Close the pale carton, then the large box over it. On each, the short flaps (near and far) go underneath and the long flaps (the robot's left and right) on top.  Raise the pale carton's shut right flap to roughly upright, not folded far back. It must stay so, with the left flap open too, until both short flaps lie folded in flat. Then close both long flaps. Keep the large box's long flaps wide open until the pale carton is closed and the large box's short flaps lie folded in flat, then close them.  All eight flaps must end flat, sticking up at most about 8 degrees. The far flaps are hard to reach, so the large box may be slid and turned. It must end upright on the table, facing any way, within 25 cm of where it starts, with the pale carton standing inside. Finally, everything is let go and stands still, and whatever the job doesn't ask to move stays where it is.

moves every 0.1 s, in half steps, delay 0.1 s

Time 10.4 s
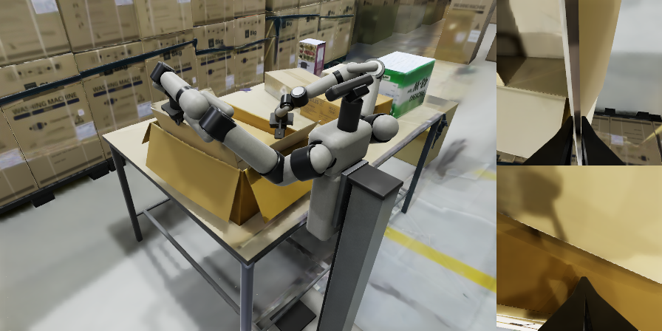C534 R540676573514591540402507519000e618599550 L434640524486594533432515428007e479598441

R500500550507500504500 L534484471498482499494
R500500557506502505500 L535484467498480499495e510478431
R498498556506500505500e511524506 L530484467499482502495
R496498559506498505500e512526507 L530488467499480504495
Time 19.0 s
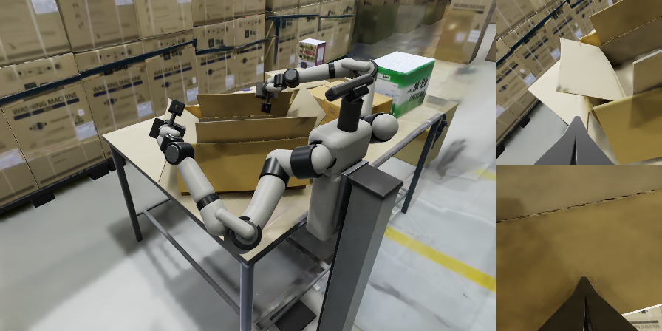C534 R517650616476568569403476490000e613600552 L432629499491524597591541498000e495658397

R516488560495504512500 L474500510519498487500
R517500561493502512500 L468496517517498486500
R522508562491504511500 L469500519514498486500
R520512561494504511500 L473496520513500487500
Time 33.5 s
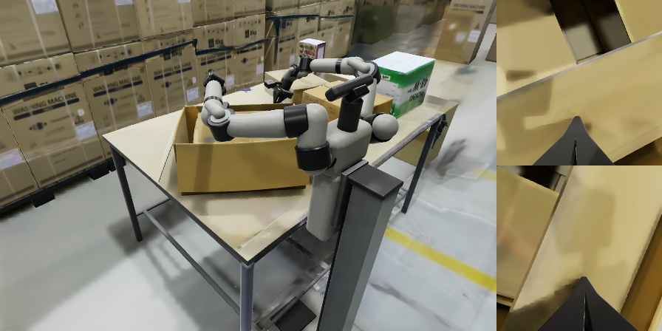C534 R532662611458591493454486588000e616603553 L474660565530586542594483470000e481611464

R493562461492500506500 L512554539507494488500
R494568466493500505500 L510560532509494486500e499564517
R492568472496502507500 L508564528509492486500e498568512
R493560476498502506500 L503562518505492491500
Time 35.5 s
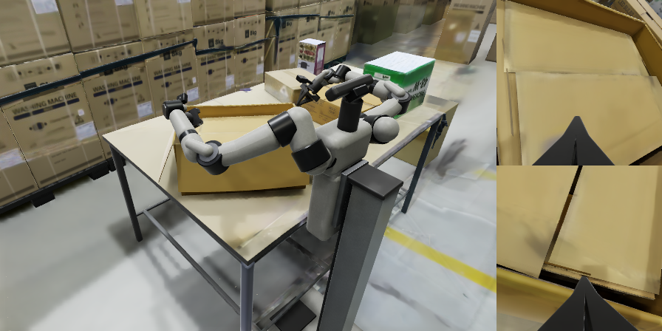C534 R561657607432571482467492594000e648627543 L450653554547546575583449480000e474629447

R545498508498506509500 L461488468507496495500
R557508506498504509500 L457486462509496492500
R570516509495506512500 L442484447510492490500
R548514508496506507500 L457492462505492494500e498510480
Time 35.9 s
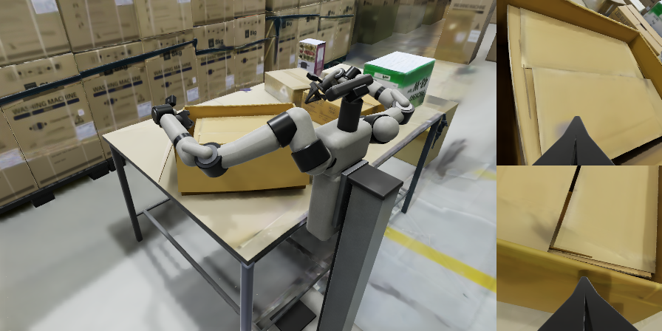C534 R571656608427566483470492595000e651636539 L442651547546540579582446480000e473628443

R544520503498506509500 L462498464505494494500e498514483
R553524502500504513500 L461504460508496494500
R567538504497506516500 L448508450509494492500
R547534505496506507500 L455506460504492495500
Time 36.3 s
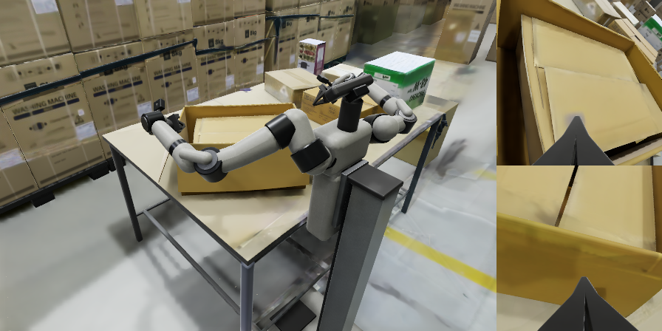C534 R581659609422560484474492596000e654644534 L434650539545533583580444479000e473630439

R538534501499506507500 L464506465503494497500
R540536499501506511500 L465508464508496496500
R553554495497508513500e515530466 L454514452509492495500
R541546498496506507500e512516476 L464518462502492494500
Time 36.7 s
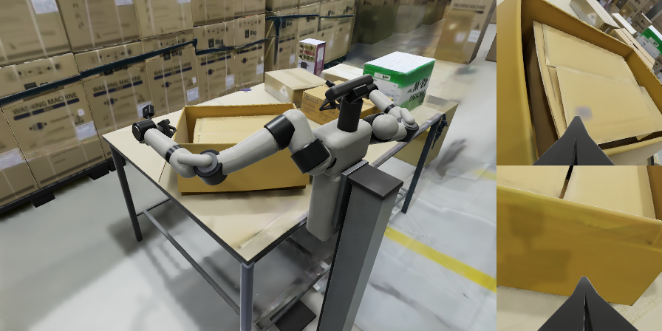C534 R589666609417554486479493597000e656650529 L426651532543528586579442480000e473630436

R531544494498504509500 L476518470504494495500
R526542493501504511500 L475518471508496496500
R539560491497508513500 L468528460508494494500
R531550494496508507500 L477522471504496495500
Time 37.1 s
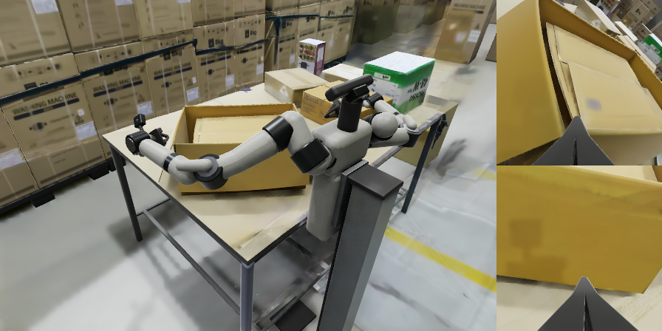C534 R596676608413548487482494598000e657654525 L420655525540524588578441481000e473632434

R522544492498506509500 L485526477504496495500
R519546490501504511500 L483534476507496495500
R527562486500508513500 L481544469508496494500
R520546491498506509500 L488536477504496493500
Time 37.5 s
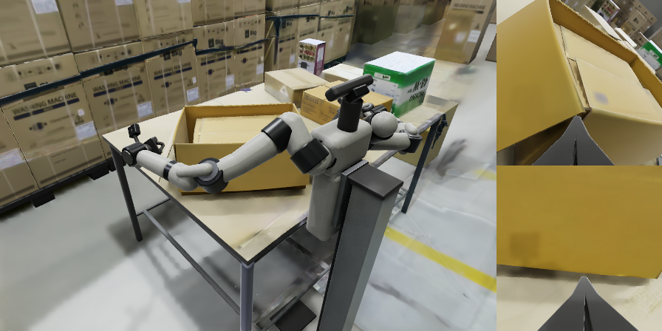C534 R601686606410543489486496599000e658658521 L416661520538520590577439481000e474635433

R512544489499506507500 L497540487504496495500
R504550485501504511500 L499546489507496495500
R505564478500506513500 L498562483508496494500
R509544486498506509500 L499546489505498494500
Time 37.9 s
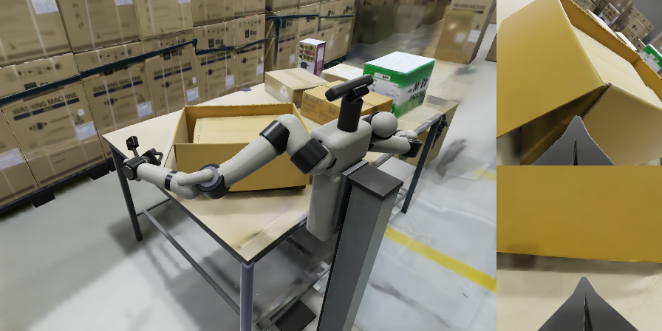C534 R604698602408537491489498599000e657663518 L415670516536517592576438482000e474640432

R495536488501506508500 L505542497506498492500
R481544485502504510500 L507546501508496494500e510542503
R478556477498504512500 L510558500508496494500e513548503
R489540485499504507500 L514556499505498494500
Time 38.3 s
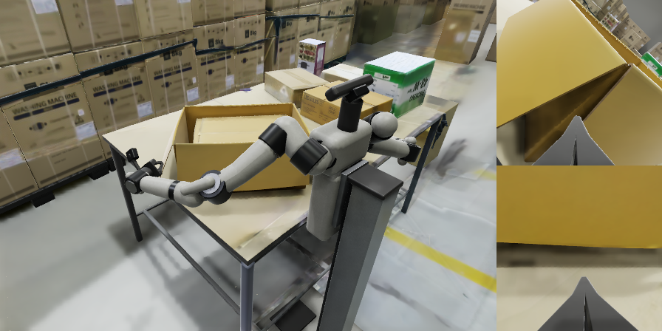C534 R602708598405531492492500600000e656667515 L415679514534511593574436481000e476646433

R481518498503504505500 L512534510507498495500
R473510501503502505500 L504518511505496497500
R471510497503500505500 L500512513504496498500
R478510495 L501512511504496498500
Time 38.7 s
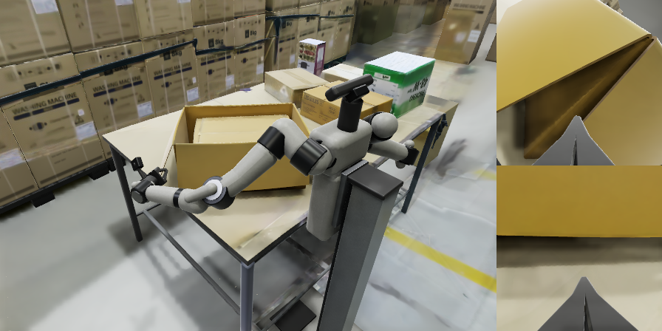C534 R600714596404527494494501600000e655669514 L417686515534508594573435480000e477651433

R480504499505502504500 L500512510504496498500
R480502499 L499510507
R478504498503500505500e498498506 L500506510504496498500
R480502499e498498509 L499506507
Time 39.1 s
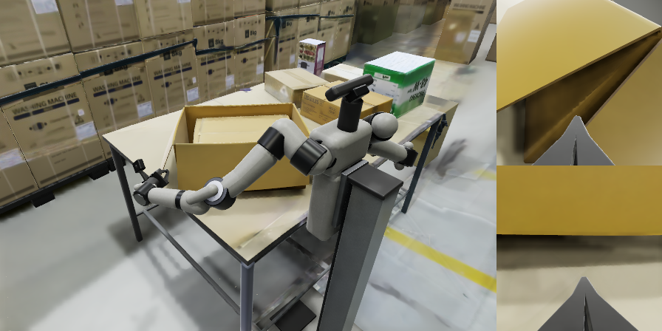C534 R597717595403525495495501600000e654671514 L418689517532506594573434480000e478653435

R483500502 L499510507
R491496505 L499506507503496497500
R491494505 L499500504
R493496502
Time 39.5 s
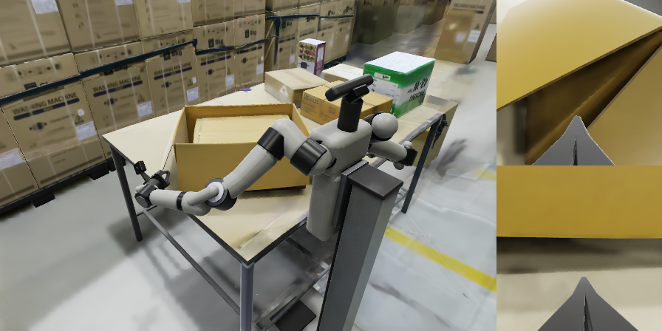C534 R595718594403524495495501600000e654671515 L418691517531505595572434480000e478654435

R495496503 L497498503
R495494503 L496496502
R495494503 L496496502
R497496503 L497496500
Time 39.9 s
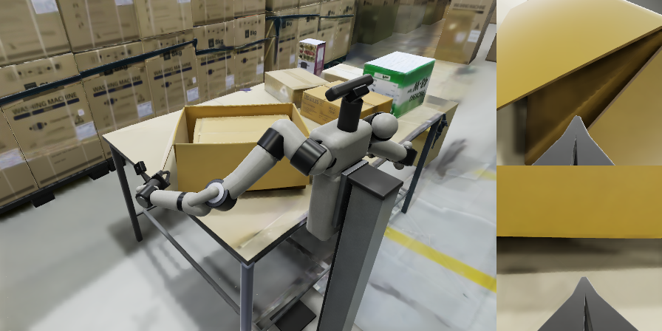C534 R595718594403524495495501600000e654671515 L418691518531505595572434480000e479654435

R497496503
hold
hold
hold
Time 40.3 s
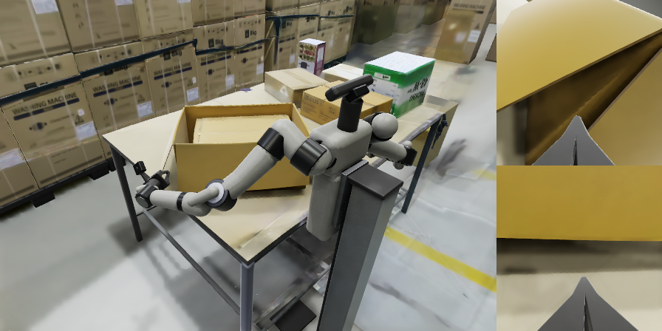C534 R595717595403524495495500600000e653671515 L418691518530505595572434481000e479655435

hold
R470506496499498504500 L498502522503496500500
R441510493496498507500 L496502543506490499500
R448506494498498506500 L501502540506492499500
R450498500501498506500 L504506539508492499500
R440500500 L499508546508488499500
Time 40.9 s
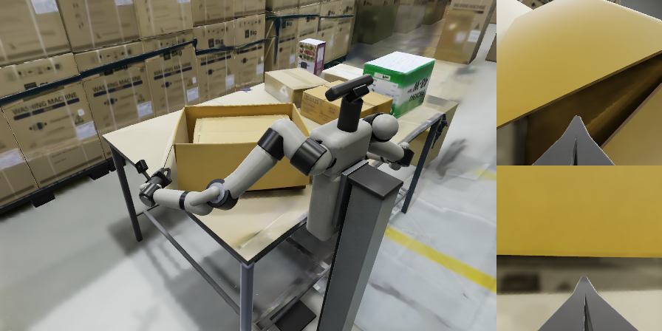C534 R586719593402520494494501600000e651672516 L417691524525502597573433483000e479656438

R450502495 L504508539507492498500
R463496498498500506500 L498510543504490498500
R463494501498500509500 L483510548503482503500
R479482503498500512500 L474500554502480504500
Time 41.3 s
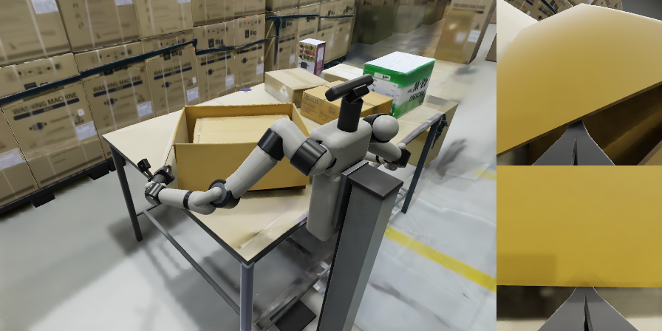C534 R577720592402518494494501600000e649674517 L416693531516499599573433487000e481659442

R505470507499502514500 L472494552500482503500
R535452514499502517500 L460480532499482504500
R552444512502502517500 L459476518500482503500
R542458509501500511500 L474482510500488503500
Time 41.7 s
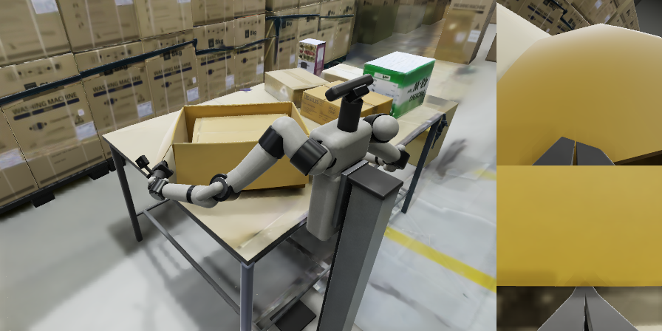C534 R579716593401510494494503600000e649675516 L409691539503499600575434497000e481658449

R540458507502498507500 L478478508503490503500
R546448510502498507500 L473478501503488503500
R547446513502500507500 L472474500503490503500
R540446507 L471468504503490505500
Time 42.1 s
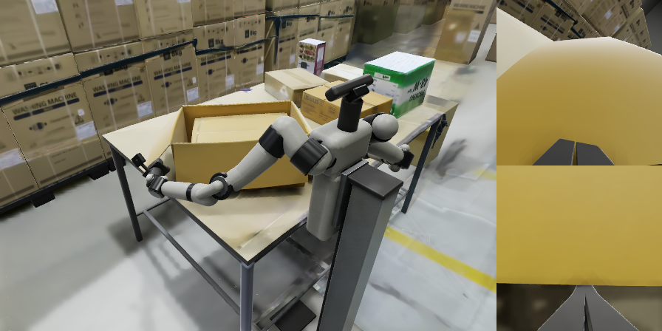C534 R589708595400505495495501600000e652673514 L404689539495499600575434503000e481657450

R543444504502498501500 L468460507502488507500e500496510
R535444505 L474466507502490507500
R527430504504494501500 L479462506502494507500
R530418504 L481456508505494507500
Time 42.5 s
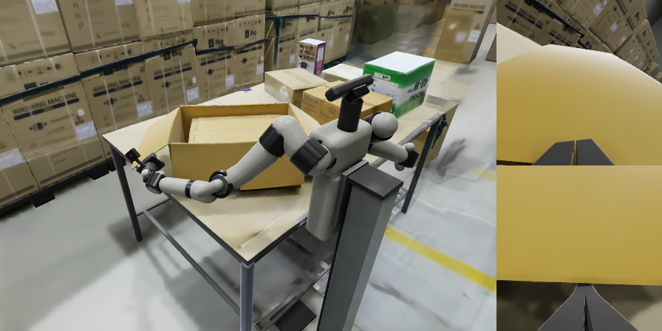C534 R598698597400505496496499600000e655670512 L398682539487496599577436507000e481656452

R526404506504496498500 L481444508506494508500
R513406503 L485442506507498511500
R500410500503494505500 L492438506507504511500
R492414501504494511500 L495436506505506509500
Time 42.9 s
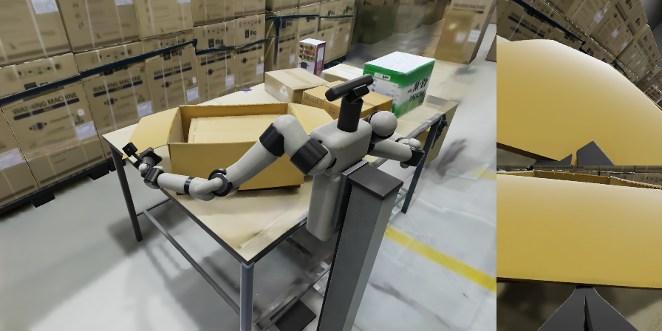C534 R603679599400505496496496600000e658667511 L395675540484494599578439509000e480655452

R487422500503496513500 L499436504505508509500
R486420501504496514500 L502440504504508508500
R477410502506492515500 L507438504501510508500
R473404501506490515500 L511432506499512507500
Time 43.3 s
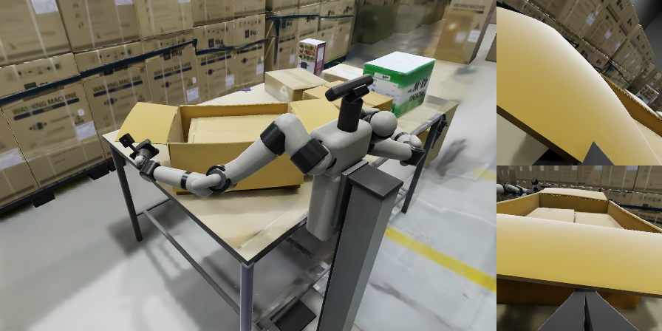C534 R602664600400497494495492600000e658665512 L394665540488491599581442505000e479651452

R460400501506486515500e488492534 L518426507498514509500
R449398499509482515500e487484544 L524426509498514509500
R443414497508480512500 L529440509496514507500
R443434497504482508500 L531456507492512506500
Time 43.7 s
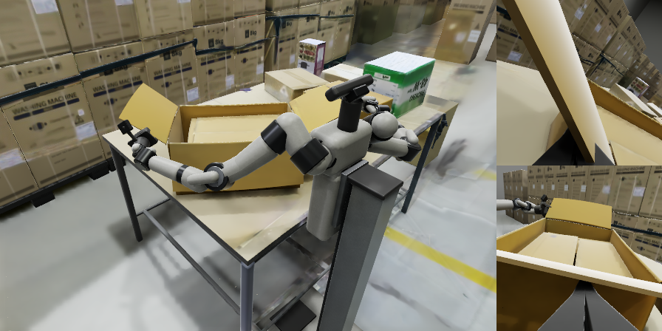C534 R594645601402487486488486598000e656664518 L397652541497492600584445499000e477648449

R449448496502484507500 L529466506492510504500
R444452495502484504500 L532472505492510504500e499500492
R436456496503484503500 L535478505489510504500e500504490
R434460495503486503500 L535480505491510505500
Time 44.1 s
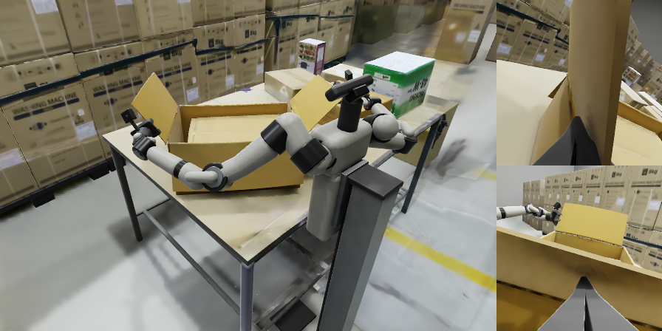C534 R584636600404484475478484596000e654659525 L404644542504497600584447495000e476646446

R433466494503486503500 L539484503489510504500
R431472492503486503500 L541486500488508505500
R431476492502488501500 L541488500488508505500
R430478491503490500500e494448536 L543492502486508504500
